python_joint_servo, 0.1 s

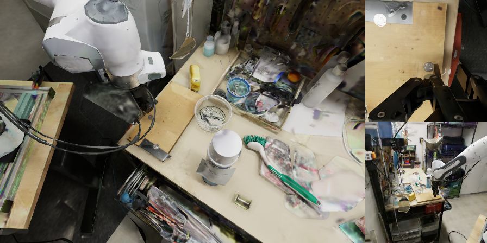R joints 9 4 -5 -126 3 130 -60, 536 46 69, -1 0 -100, -88 47 1, 30. Camera 687 -285 651, -3 45 -89, 100 6 0
arm.servo_j([0.159, 0.067, -0.080, -2.198, 0.052, 2.276, -1.048])
arm.gripper.move(0.030)

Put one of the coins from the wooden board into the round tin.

arm.servo_j([0.153, 0.108, -0.083, -2.152, 0.065, 2.288, -1.111])
arm.gripper.move(0.031)
